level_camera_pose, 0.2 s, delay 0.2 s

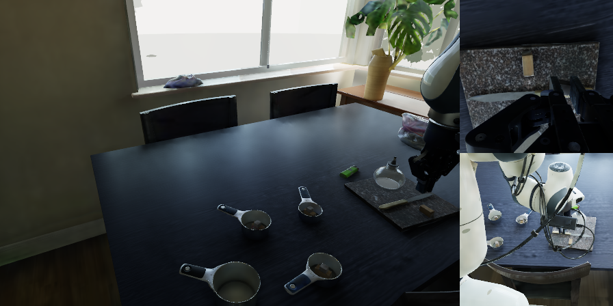R 465 379 572, -1 100 2, -96 -1 -28, 15. Camera 483, 0 45 89, 100 0 0
R616595393499600502404499472015

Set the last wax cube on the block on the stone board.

R622596395500600500405500467000
